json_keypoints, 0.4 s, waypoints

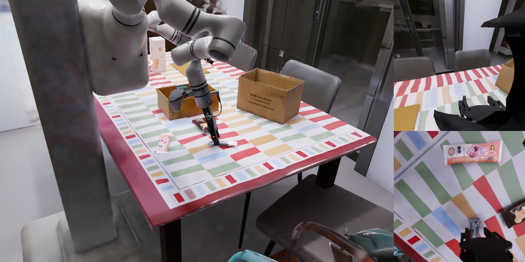R 278 -180 30, 27 -16 -95, 54 84 0, 44. L 527 304 151, 78 -25 -57, -29 -96 2, 62. Camera -262 -1012 622, 42 76 -49, 88 -48 1
{"right": {"points": [245.8, -159.8, 143.7, 260.4, -206.5, 29.6, 294.9, -152.6, 29.9]}, "left": {"points": [433.0, 334.5, 219.3, 515.0, 265.1, 151.9, 539.0, 343.4, 150.3]}}

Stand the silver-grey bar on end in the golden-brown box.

{"right": {"points": [244.1, -158.6, 134.5, 258.5, -204.7, 20.2, 292.8, -151.1, 20.6]}}
